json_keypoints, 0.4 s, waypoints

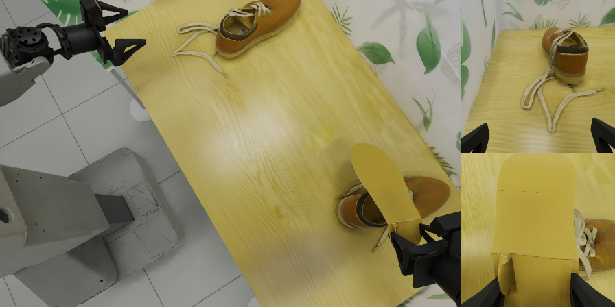R 708 -437 174, 16 54 -83, 96 -29 -1, 54. L 446 250 145, 93 1 -37, 1 -100 0, 89. Base. Camera 437 -222 753, 9 16 -98, 86 -50 0
{"right": {"points": [689.5, -502.1, 272.8, 672.8, -426.3, 174.0, 744.0, -447.7, 173.5]}, "left": {"points": [334.8, 249.3, 189.7, 446.5, 195.6, 144.9, 445.9, 304.7, 145.4]}, "base": [0.0, 0.0, 0.000]}

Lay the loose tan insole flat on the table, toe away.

{"right": {"points": [689.8, -503.2, 276.1, 676.4, -427.9, 177.4, 742.1, -448.0, 177.1]}, "left": {"points": [334.8, 249.3, 189.7, 446.5, 196.0, 144.9, 445.9, 304.4, 145.4]}}
